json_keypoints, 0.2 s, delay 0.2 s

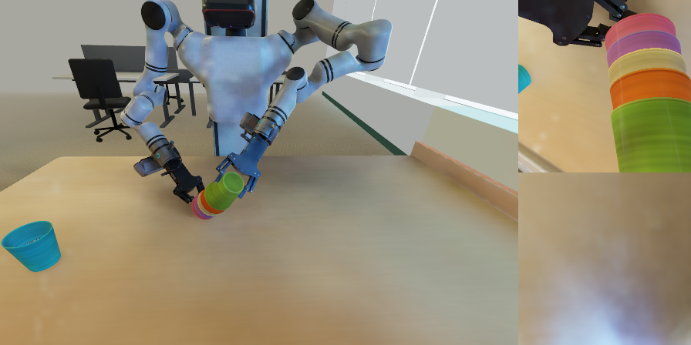R 319 -107 38, 49 59 -64, -78 63 -1, 23. L 404 -7 142, 58 -53 -62, 9 79 -60, 60. Camera 857 25 424, -87 6 -48, 6 100 2
{"right": {"points": [260.7, -177.8, 114.8, 336.1, -120.2, 38.2, 302.7, -93.1, 37.8]}, "left": {"points": [334.5, 56.9, 215.6, 407.8, 24.5, 117.7, 400.3, -39.0, 165.8]}}

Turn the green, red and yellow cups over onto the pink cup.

{"right": {"points": [216.2, -181.6, 105.0, 306.8, -133.1, 39.2, 278.4, -99.8, 39.3]}, "left": {"points": [335.3, 57.3, 207.9, 401.1, -19.1, 139.9, 379.7, -45.6, 160.6]}}
